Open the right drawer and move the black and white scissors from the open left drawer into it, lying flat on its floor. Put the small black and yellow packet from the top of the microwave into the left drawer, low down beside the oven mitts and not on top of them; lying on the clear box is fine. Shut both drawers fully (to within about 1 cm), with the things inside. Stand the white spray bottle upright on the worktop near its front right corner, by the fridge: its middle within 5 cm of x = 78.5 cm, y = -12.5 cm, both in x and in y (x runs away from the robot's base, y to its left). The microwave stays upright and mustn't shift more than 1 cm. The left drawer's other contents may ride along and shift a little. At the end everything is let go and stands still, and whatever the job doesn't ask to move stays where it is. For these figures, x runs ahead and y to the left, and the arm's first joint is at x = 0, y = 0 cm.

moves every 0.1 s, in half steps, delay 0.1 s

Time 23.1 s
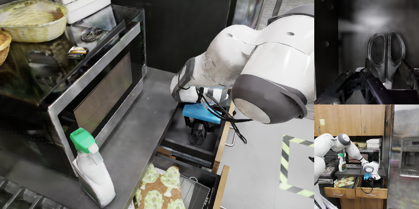C544 R544708411498598482407505537050e555563336

R477510510503504510490
R477508510503504510490
R478508507503504508514
R480508505503504508511
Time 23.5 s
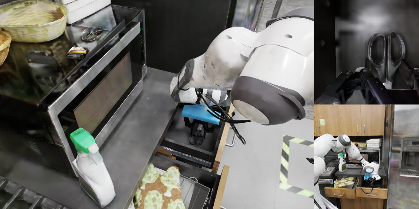C544 R543709412497598483407504538052e555564337

R482508505502502506510
R490508503502500504505
R496490502
R500474500500498504500
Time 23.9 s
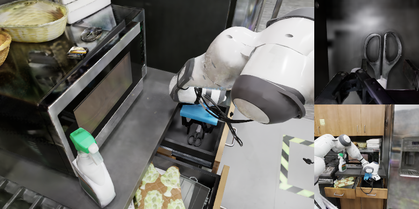C544 R541710412495599484408502539060e555564338

R502430500
R504388498501498508500
R505352492499498508500
R513332479497498508500
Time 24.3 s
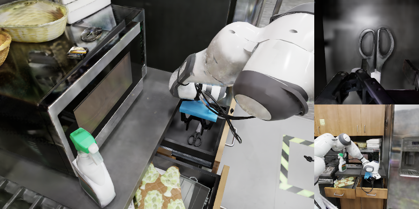C544 R540699417491599487408497540060e557557336

R516342465494496506500
R517360455492496505500
R519398449492496501500
R521428448492496499500
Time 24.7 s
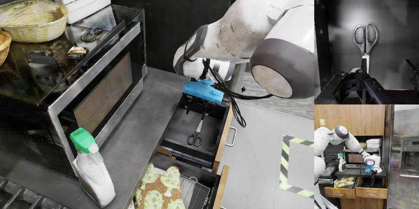C544 R539681418486598488409492540060e561545333

R523456452492496497500
R523474456492496495500
R521482460492496495500
R520484463492496495500
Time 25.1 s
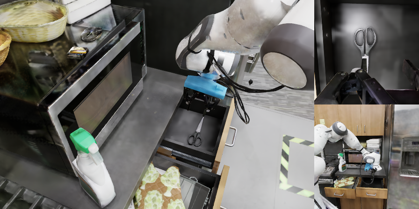C544 R539678416486598488409492540060e562541332

R520484465492496495500
R518484467494496494500
R514484473496498496500
R509486479
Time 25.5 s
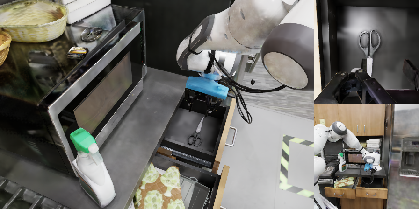C544 R541678414488598485408495539060e562540331

R503490488
R502496496
hold
R500502504
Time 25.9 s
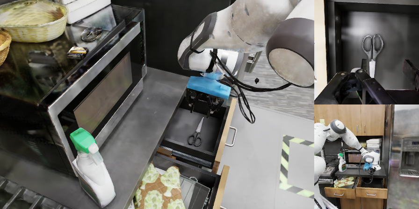C544 R542676412488598484408495538060e563538329

R500504504
R498504506
R498504506
R498504506
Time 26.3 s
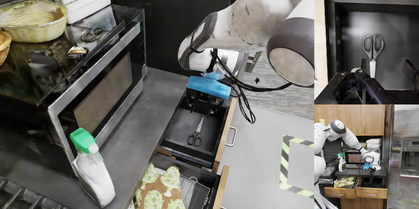C544 R542676412488598484408495539060e563538330

R498504506
R498504506
R498504506
R512502501500500504500
R528500496501500510500
R567496479501500522493
R600492463502500536493
R629482447503502550488
R644472438506504560494
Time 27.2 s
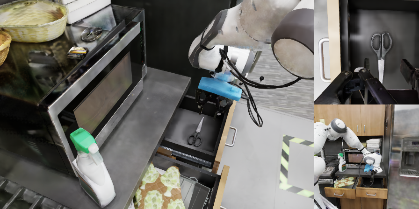C544 R554678409479596483409487540051e569535333

R648462434508504564489
R642458430510504565494
R616472436520506563489
R593490446530508560494
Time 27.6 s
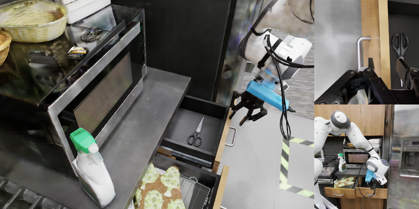C544 R580676401452587486418462543040e585528340

R554530462550514555495
R524562476564518550500
R503588488571520541500
R498608494570522533500
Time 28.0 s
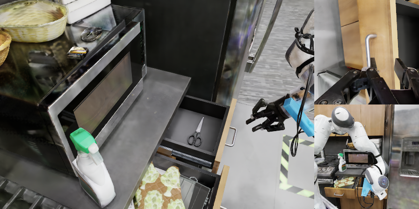C544 R586682397428567515440428534035e597532349

R478604507553516520500
R463594521539512511500
R450576531524506502500
R441560542516502497500
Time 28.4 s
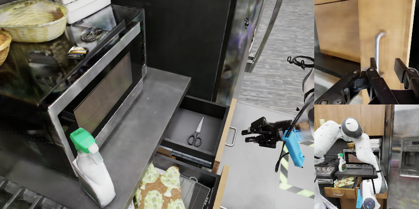C544 R581693397424557531449418525035e599541357

R445546540510500495500
R452540535508502493500
R500500500500500500500
R500500500
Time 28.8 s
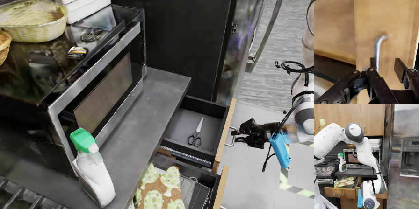C544 R576695400422555530450416523035e597545359

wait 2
R506508502504502496500
R512514503505504492500
R507520510505504492500
R499528516507506491500
R485532521507504491500
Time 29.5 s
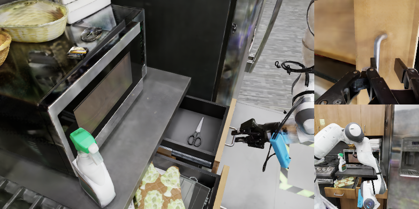C544 R576695401422555531450416523035e597546359

R474536524505502492500
R442532534508502493500
R415526546508500497500
R378518558510500505500
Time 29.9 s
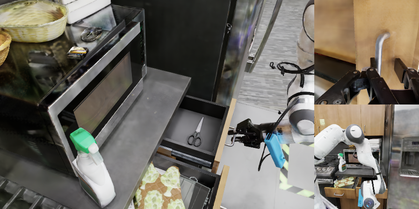C544 R572697403423554533451416523035e595548360

R345516573513500511500
R323516582513500515500
R311514587513500517500
R306514589511500517500
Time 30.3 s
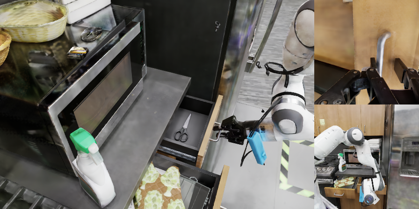C544 R551698412419546536457411518035e591553360

R306512589511500519500
R308510589509502519500
R311510587509502519500
R341510575507502516500
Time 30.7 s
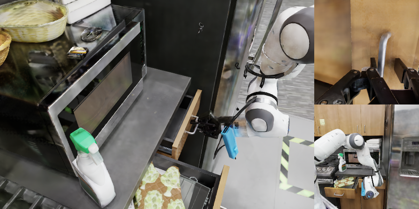C544 R531698420415538537464408515035e586559360

R368510563507502510500
R395508553504502506500
R415508544
R428508537
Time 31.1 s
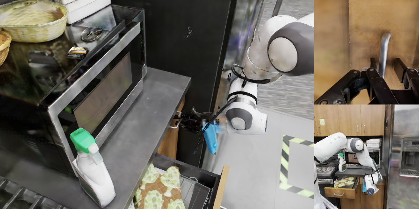C544 R517698427413534536469406512035e582565360

R438508534
R452508527
R454508527
R454508527
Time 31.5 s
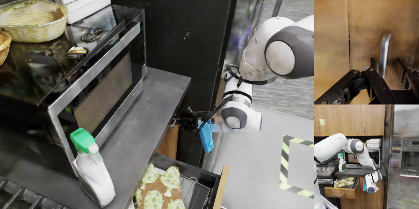C544 R515698427413534536469406512035e582566360

R452508527
R452508527
R452508527
R452508527
R452508527
R452508527
R452508527
R452508527
R452508527
R452508527
R452508527
R452508527
R452508527
R452508527
R500500500500500500500
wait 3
R514498493
R525494488
R558488474
R590486460
R607470445499498492505
R610452436499494484500
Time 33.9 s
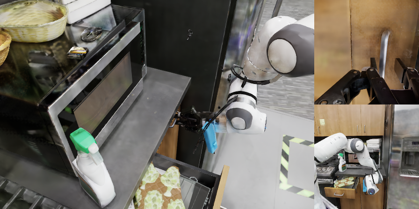C544 R525697424413534535469406513038e584561360

R577404427500484464509
R545360419498472446506
R516328413499466430510
R500306410499462424506
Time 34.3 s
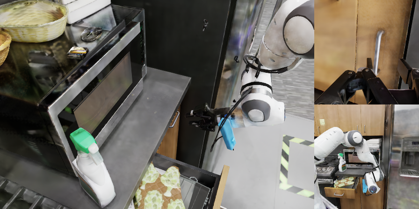C544 R532685418416549525452413509047e586546353

R484302411503462428508
R478310415508462435500
R469324430516460447505
R462338444523460456500
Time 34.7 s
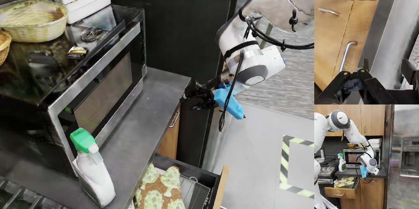C544 R522652408435575508424435489056e587520330

R451346459528458464500
R444350468528456468500
R436352472530456472500
R430348479530456474500
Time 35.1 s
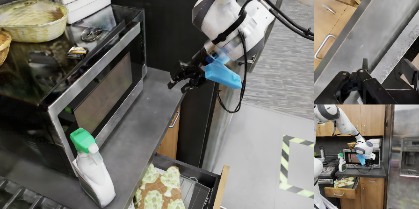C544 R513632403445583504421449465057e591511317

R423346487530456476506
R417346488530454476506
R415346488528452476506
R413346490526450474500
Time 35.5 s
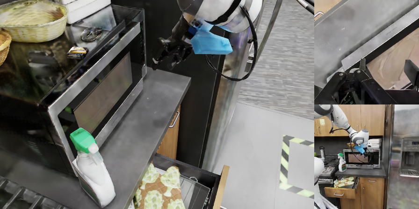C544 R500608401454589506428467439064e595507310

R405356490526452474500
R397364493524454476500
R381392490523458478500
R363420489521460479500
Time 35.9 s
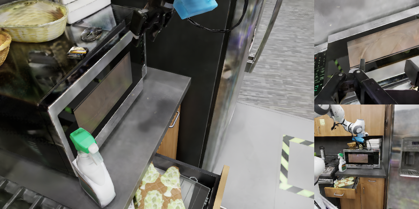C544 R487584398463592508442484420065e593507309

R341458489519464481500
R325486488517468481500
R333504489513474483500
R345512494511480487500
